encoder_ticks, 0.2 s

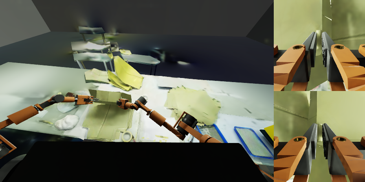R joints 143 -106 -144 -47 29 40 -47, 566 199 263, 57 57 -60, 76 -8 64, 8. L joints -105 -40 128 -91 -79 35 101, 590 414 265, 50 -54 -68, -76 10 -64, 8. Torso joints 90. Base. Camera 54 -1 969, 69 1 -73, 1 -100 -1
3681,847,409,1509,2375,2504,1515,8,849,1594,3505,1014,1144,2441,3198,8,90,0,0,2048

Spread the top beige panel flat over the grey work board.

3707,881,415,1481,2402,2511,1489,0,805,1559,3516,1013,1206,2446,3140,0,90,0,0,2049
